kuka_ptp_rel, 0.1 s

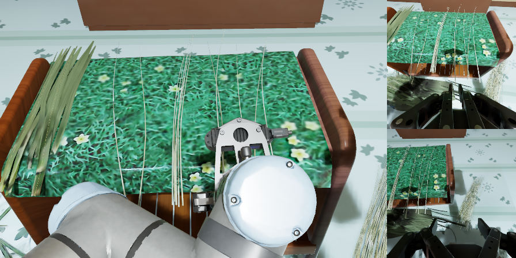R joints -72 -54 -111 -78 82 16, 378 -293 244, 48 1 -88, 0 -100 -1, 88. L joints -121 -67 -122 -52 110 -32, 351 -12 145, 57 7 -82, 12 -99 0, 18. Camera -15 8 662, 71 7 -70, 6 -100 -5

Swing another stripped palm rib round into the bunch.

R: GRIP(87.6)
L: PTP_REL {A1 0.68, A2 -2.59, A3 -2.00, A4 4.80, A5 -0.33, A6 0.62}
L: GRIP(17.9)
